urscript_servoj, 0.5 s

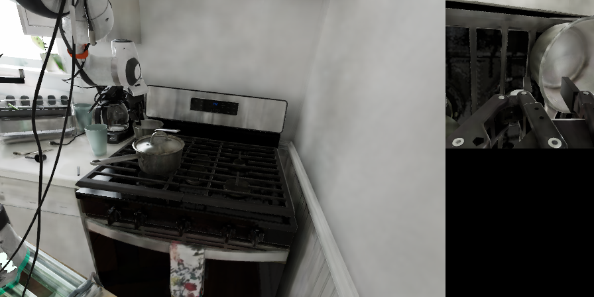R joints -53 23 62 -124 -32 150 99, 621 103 190, 29 12 -95, 88 35 31, 39. Camera -118 -605 525, 85 33 -42, 40 -91 9
servoj([-0.9243, 0.4071, 1.0797, -2.1679, -0.5647, 2.6151, 1.7200])
rq_move(143)

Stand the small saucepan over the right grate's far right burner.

servoj([-0.7386, 0.5331, 0.8785, -2.1119, -0.7389, 2.6785, 1.8420])
rq_move(142)
